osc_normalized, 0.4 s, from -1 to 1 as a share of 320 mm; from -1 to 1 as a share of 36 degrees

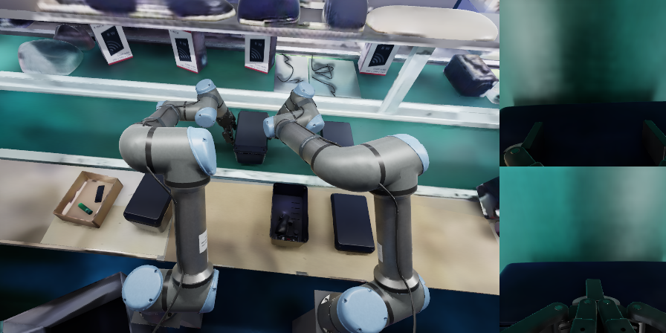R 711 -26 85, 0 37 -93, -100 1 1, 0. L 708 135 68, 1 -37 -93, 100 2 0, 88. Camera -117 6 1022, 57 4 -82, 9 -100 2

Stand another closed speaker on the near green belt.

[0.001, -0.002, -0.048, 0.000, 0.000, 0.000, 1.00, 0.001, 0.000, -0.048, 0.000, 0.000, 0.000, -1.00]
